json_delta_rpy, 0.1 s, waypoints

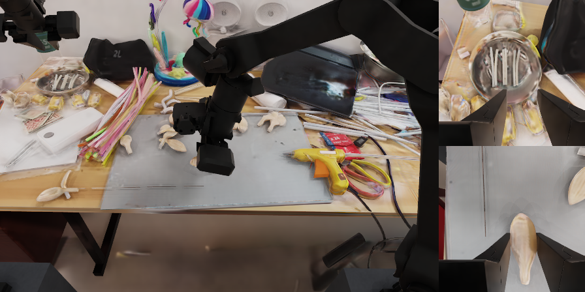R 272 0 40, -3 31 -95, 100 6 -1, 24. L 544 395 145, 49 9 -87, 19 -98 0, 28. Camera -122 -27 456, 72 -1 -69, 1 -100 2

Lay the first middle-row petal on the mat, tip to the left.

{"right": {"position": {"x": 0.3, "y": 0.1, "z": -12.1}, "rotation": {"roll": -0.3, "pitch": 0.0, "yaw": 0.3}, "grip": 0.26}, "left": {"position": {"x": 0.1, "y": -0.4, "z": 0.6}, "rotation": {"roll": -0.1, "pitch": -0.1, "yaw": 0.2}}}
